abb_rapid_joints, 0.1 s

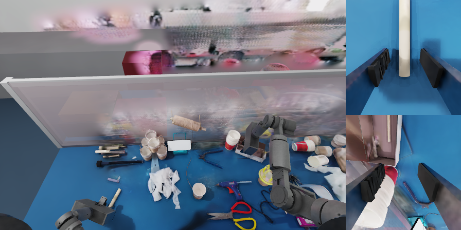R joints 125 -85 -58 -71 -16 92 93, 626 -420 108, 17 4 -98, -93 35 -14, 47. L joints 110 89 -67 -100 23 64 -24, 321 337 30, 40 -14 -91, -33 -94 0, 43. Torso joints 194. Base. Camera 59 0 960, 71 1 -71, 0 -100 -1
T_ROB_R: MoveAbsJ [124.9,-84.8,-57.7,-70.8,-16.4,92.4,93.2], vmax, fine, tool0;
T_ROB_R: g_MoveTo 47.3;
T_ROB_L: MoveAbsJ [109.8,89.3,-67.0,-100.3,22.5,63.5,-24.3], vmax, fine, tool0;
T_ROB_L: g_MoveTo 42.9;
Set_torso [193.6];
Set_base [0.0,0.0,0.0];

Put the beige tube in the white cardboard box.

T_ROB_R: g_MoveTo 47.8;
T_ROB_L: MoveAbsJ [109.8,89.3,-67.1,-99.9,22.6,63.2,-24.4], vmax, fine, tool0;
T_ROB_L: g_MoveTo 42.5;
